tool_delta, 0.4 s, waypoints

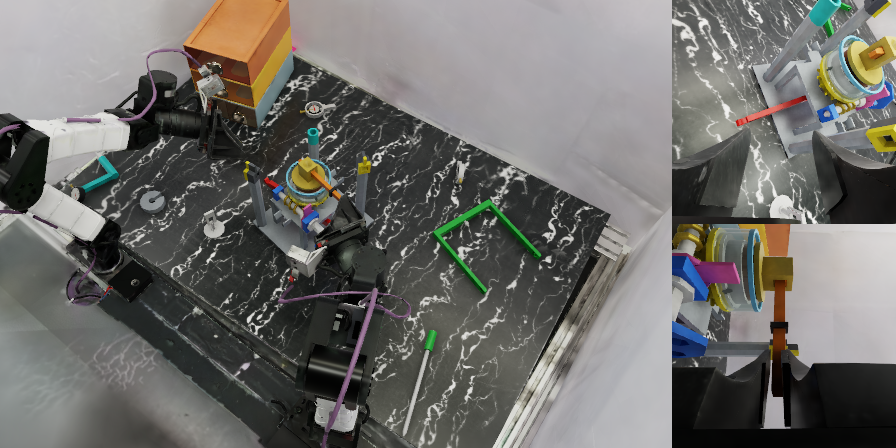R 16 910 604, -46 0 89, -1 -100 -1, 12. L -200 946 777, 94 33 12, 28 -50 -82, 60. Camera 1105, 1 85 53, 100 -1 0

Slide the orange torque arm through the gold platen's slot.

R509500533500500500488 L500500500500500500499
